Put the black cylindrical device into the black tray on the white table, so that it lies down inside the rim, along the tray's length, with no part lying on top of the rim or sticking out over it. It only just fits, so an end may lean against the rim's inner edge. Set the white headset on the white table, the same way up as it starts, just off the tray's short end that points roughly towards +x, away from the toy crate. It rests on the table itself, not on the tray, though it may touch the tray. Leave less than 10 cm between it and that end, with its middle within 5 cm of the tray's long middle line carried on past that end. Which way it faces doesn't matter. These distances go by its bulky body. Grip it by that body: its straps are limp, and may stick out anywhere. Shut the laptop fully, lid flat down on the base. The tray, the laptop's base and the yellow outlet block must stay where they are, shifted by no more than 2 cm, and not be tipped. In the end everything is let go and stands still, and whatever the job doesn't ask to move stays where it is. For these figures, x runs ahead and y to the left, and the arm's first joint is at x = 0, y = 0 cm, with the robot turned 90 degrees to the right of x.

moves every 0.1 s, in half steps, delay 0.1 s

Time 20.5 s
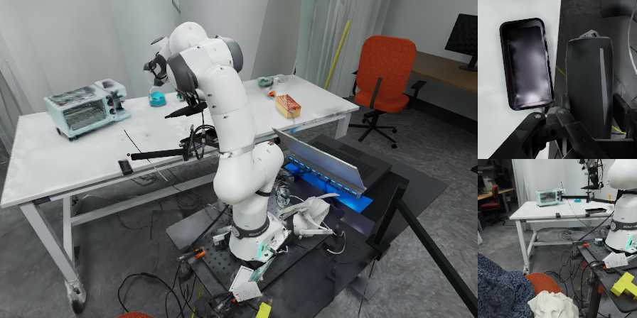C536 R447653562531593518552499415047e477562445

R509586565500500504490
R508582563500500504490
R502560553
R500550547500498504490
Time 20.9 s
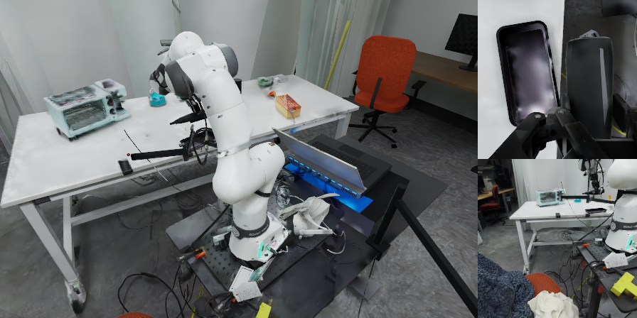C536 R450665568532593516550498413047e473568451

R496542543500498504490
R493540539
R494536538
R494534533502498505490
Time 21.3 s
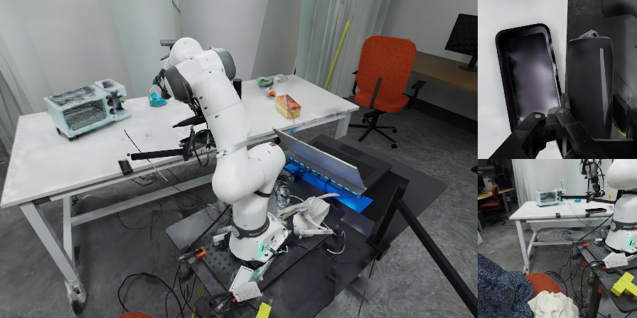C536 R451670571532593516549498413047e472571455

R493530530502498505490
R493526528502498505490
R492524525502498505490
R492524525502498505490
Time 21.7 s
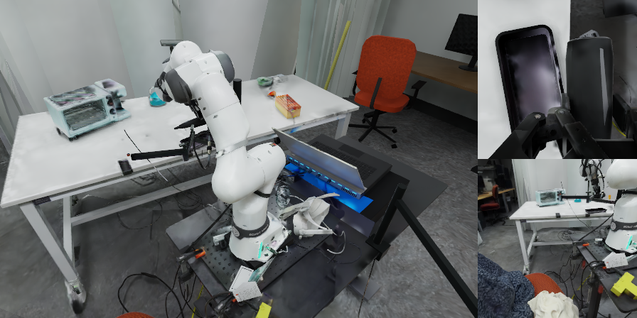C536 R452674574532593516548498412047e471574457

R492524525502498505490
R491518522502496505490
R490514520502496505490
R489510517499496506490
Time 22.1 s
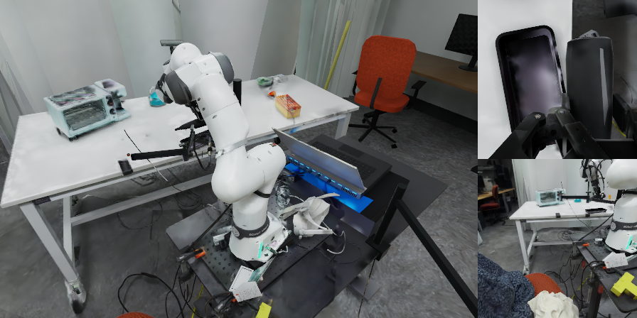C536 R453676575533593516548498412047e471575458

R490508515499496506490
R490506515500496504490
R491506513500496504490
R492506512
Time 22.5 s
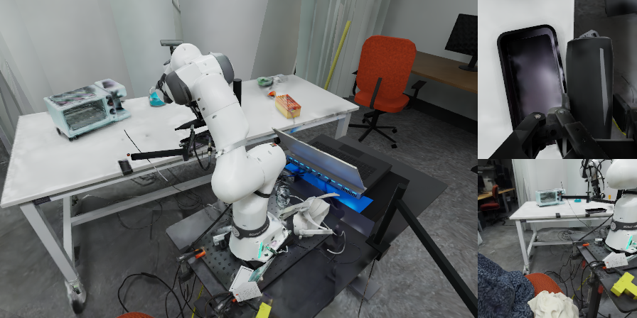C536 R452676576532593516548499412047e471576458

R495506509
R497504505
R498502504
hold
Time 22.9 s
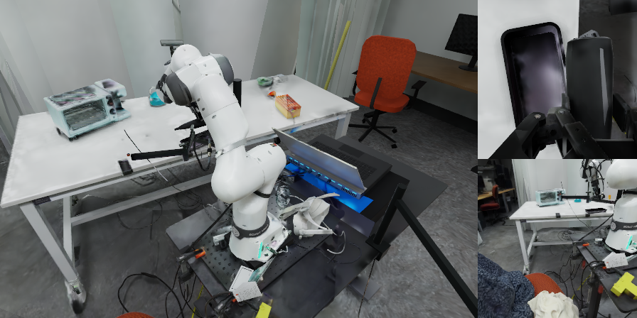C536 R451677577530594517550499413047e470577459

hold
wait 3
R503512515
R508526533
R509544556
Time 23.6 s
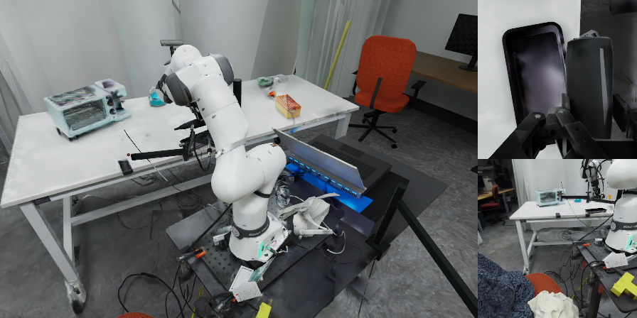C536 R451677578530594517550500413047e470578460

R512556573500502500490
R512560578
R510564581
R506564580
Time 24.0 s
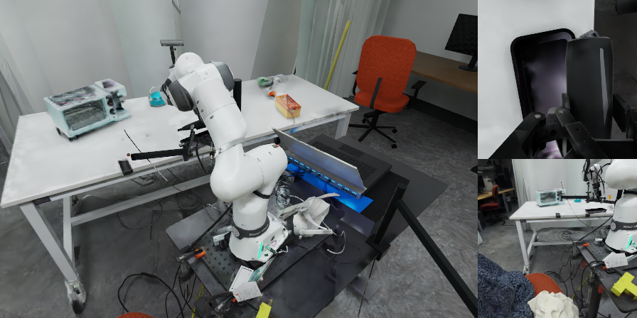C536 R454686588529594517549501413047e471589468

R504558572497502496490
R500566561
R499572551
R495558536
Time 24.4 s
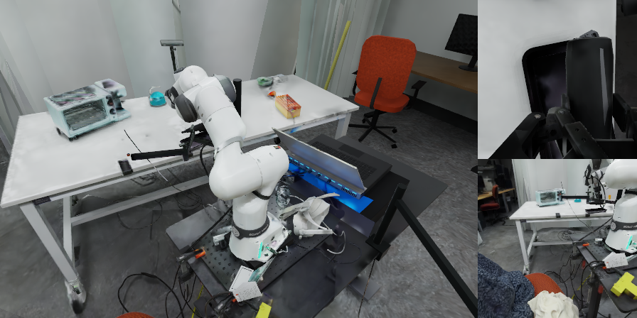C536 R456694596529594516548500412047e472601475

R494558521
R492550512
R491540504
R492534503
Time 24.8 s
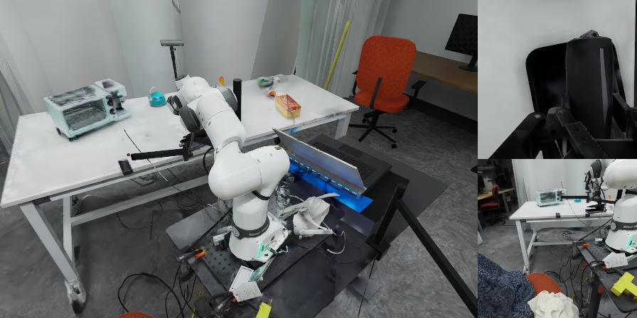C536 R456704600529594516549500413047e473612478

R493530501
R496526500
R496518500
R497514501
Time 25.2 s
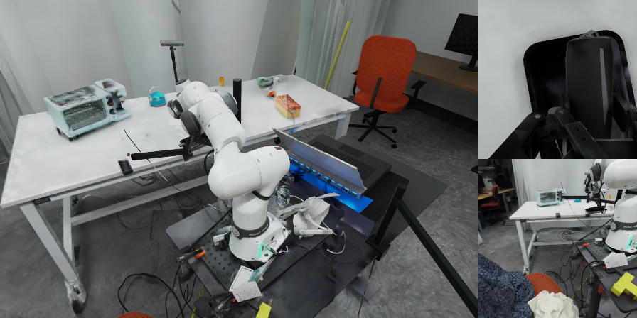C536 R455709600530594516549499413047e473616479

R496514500
R496514500
R496518500
R496516500
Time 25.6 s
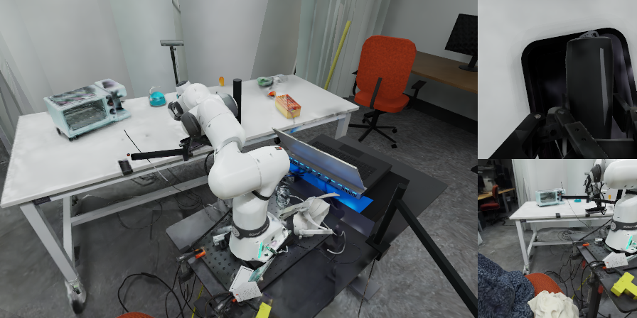C536 R456711600530594515549499413047e474618480

R496512500
R495506502
R495502502
R495500502
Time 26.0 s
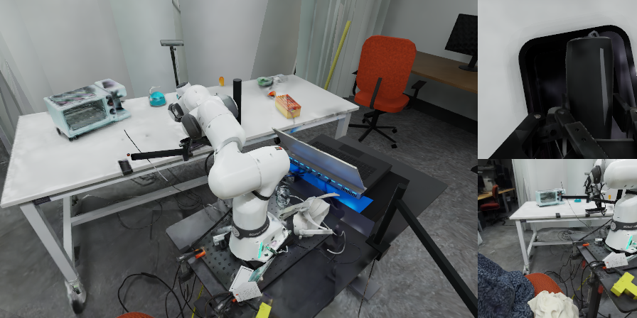C536 R456713599530594515550498413047e474620480

R495500502
R496500500
hold
hold
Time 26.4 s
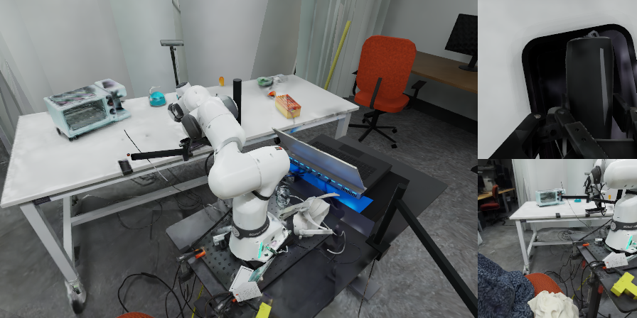C536 R455713600530594516549499413047e474620480

hold
hold
R502498496
hold
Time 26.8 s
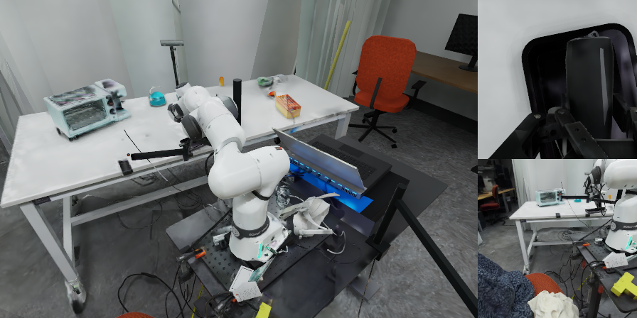C536 R455713600530594516548500412047e474621480

hold
hold
hold
R501498498501500498516
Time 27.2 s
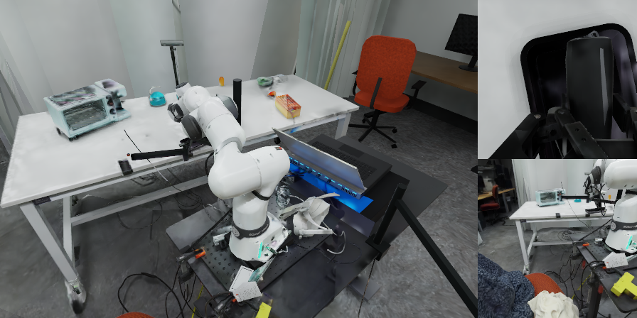C536 R455713600530594515548499412047e474621480

R501498498501500498516
R501498498501500498516
R503500499501500498511
hold
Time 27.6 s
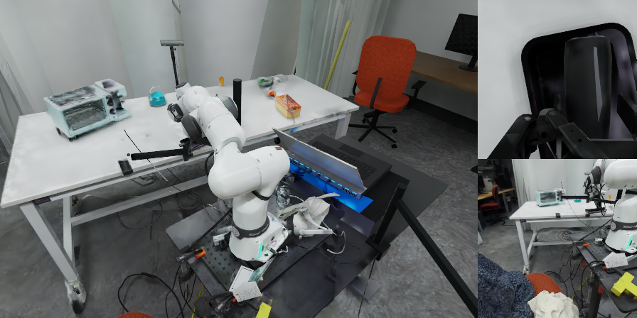C536 R454713600530594516548499412062e474621480

R504500500
R504500500
hold
hold
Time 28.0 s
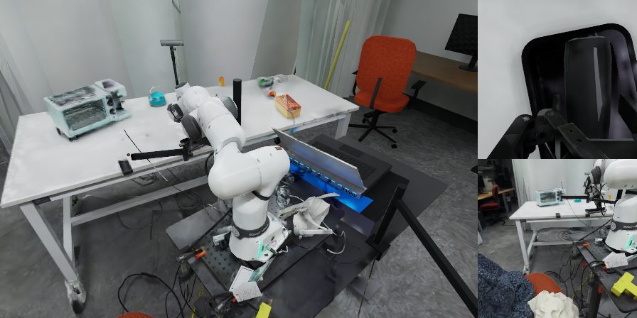C536 R455713600530594516548499412063e474621480

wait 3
R499480497
R499456497
R496414494
R495380488
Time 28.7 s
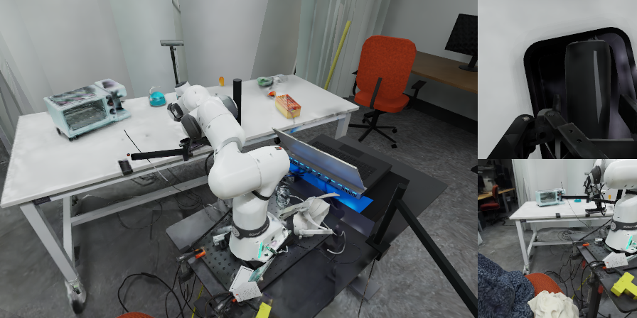C536 R455710601531594517548500412063e473619479

R484364465495498504500
R473362443492496507500
R464372421489492508500
R458382407487488509500
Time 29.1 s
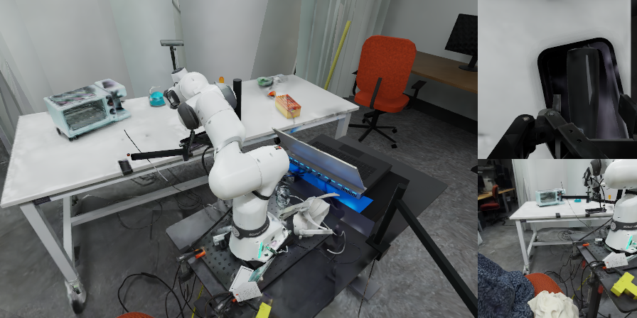C536 R451689598529594518548502412063e472604475

R453390399487486509500
R452392397486486511500
R453394395486486511500
R454394393486486511500
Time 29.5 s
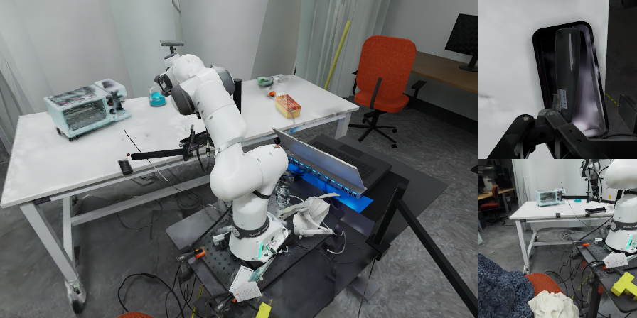C536 R444673588525596516550501414063e471589468

R457398390486484511500
R457402386487484512500
R461410379487484512500
R465418372487484512500
